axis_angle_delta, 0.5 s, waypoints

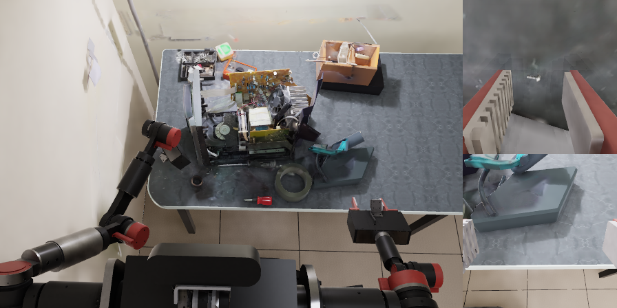R 308 -415 201, 76 -2 -65, -1 -100 2, 70. L 515 152 34, 13 -19 -97, 83 56 0, 27. Camera -39 -47 1383, 38 2 -92, 2 -100 -1

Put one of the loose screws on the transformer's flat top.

right rotation: -0.96 -0.23 -0.18 0.1
left position: 0.7 -1.5 -2.2; rotation: 0.83 0.50 -0.25 0.3; gripper: 2.7
